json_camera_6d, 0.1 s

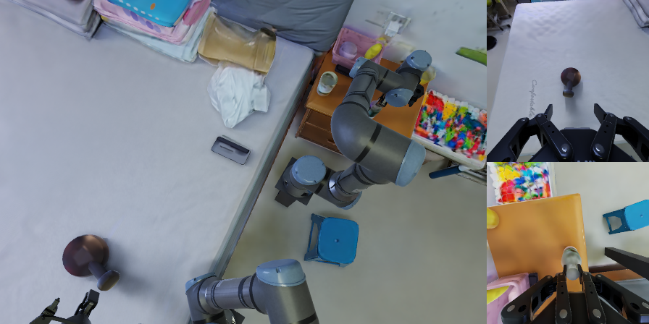R 594 -263 1326, 0 26 97, -52 83 -22, 27. L -456 410 850, -40 0 92, 51 -83 22, 88. Camera 1341, 0 -26 -97
{"right": {"position": [0.594, -0.263, 1.326], "rotation": [0.855, 0.501, -0.134, -0.519, 0.825, -0.223], "gripper": 0.027}, "left": {"position": [-0.456, 0.410, 0.850], "rotation": [-0.765, -0.554, -0.328, 0.507, -0.833, 0.222], "gripper": 0.088}}

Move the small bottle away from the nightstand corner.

{"right": {"position": [0.594, -0.263, 1.326], "rotation": [0.855, 0.501, -0.134, -0.519, 0.825, -0.222], "gripper": 0.000}, "left": {"position": [-0.456, 0.410, 0.850], "rotation": [-0.765, -0.554, -0.328, 0.507, -0.833, 0.222], "gripper": 0.088}}
